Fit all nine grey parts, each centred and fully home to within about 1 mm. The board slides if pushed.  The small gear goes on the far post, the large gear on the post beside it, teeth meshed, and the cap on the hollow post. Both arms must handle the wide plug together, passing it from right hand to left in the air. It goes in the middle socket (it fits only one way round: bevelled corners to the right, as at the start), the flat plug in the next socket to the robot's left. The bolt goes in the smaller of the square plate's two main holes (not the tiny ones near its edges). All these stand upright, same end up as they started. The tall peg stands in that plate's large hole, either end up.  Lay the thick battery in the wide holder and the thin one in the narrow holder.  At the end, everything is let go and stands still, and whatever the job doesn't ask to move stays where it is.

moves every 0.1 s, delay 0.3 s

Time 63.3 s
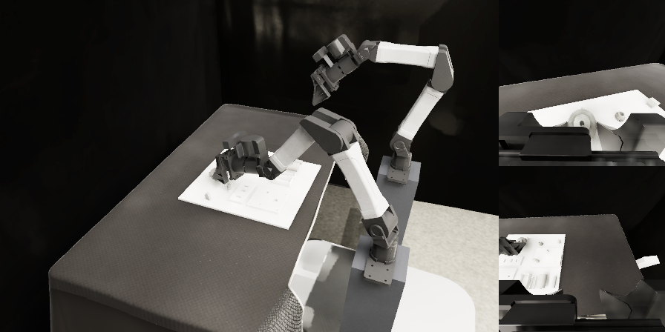C533 R560658601432568528540501592074 L471700544425529559562501579058

hold
L500502498
L499504497
L499504498
L498504499
L499503501
L499502502
L499503502
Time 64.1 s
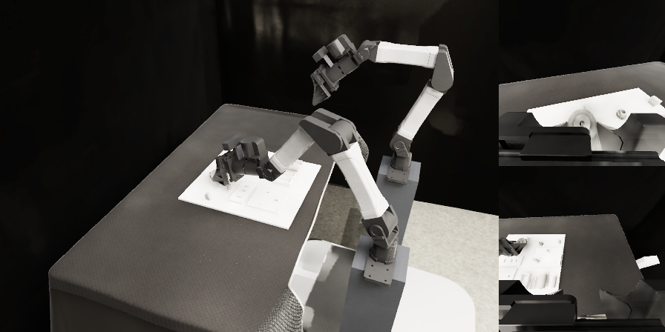C533 R560658601432568528540501592074 L471701543425530558561501579058

L498504502
L498504502
L498505502
L498506502496500496490
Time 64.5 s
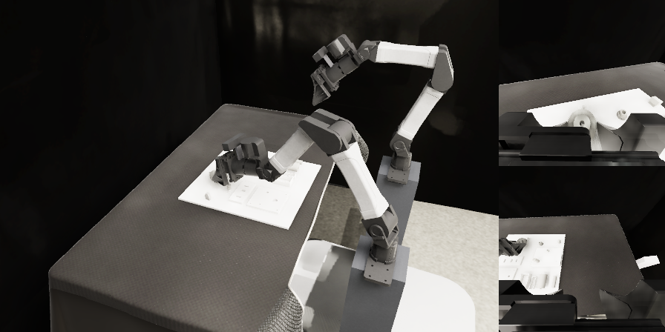C533 R560658601432568528540501592074 L471701543424529559562501579058

L498507503493500492490
L498508503490500488490
L500509502487500484490
L502511501486500484490
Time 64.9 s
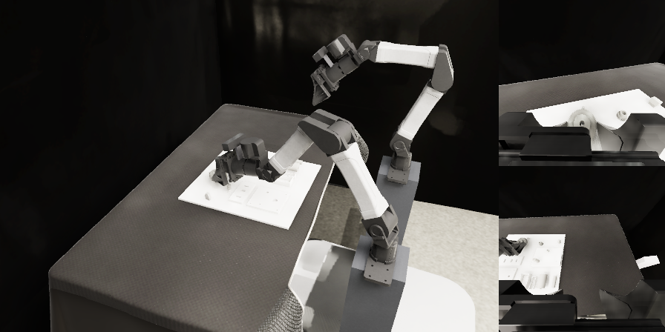C533 R560658601432568528540501592074 L471701544425530559562500579058

L502513500486500484490
L502515499490500489490
L503516499493500493490
L503516498495500496490
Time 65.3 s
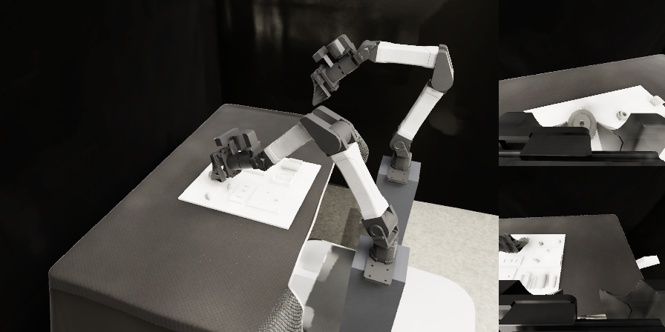C533 R560658601432568528540501592074 L470701545431546556563499578058

L503517498496500496490
L503517498496500496490
L503517498496500496490
L503517498495500496490
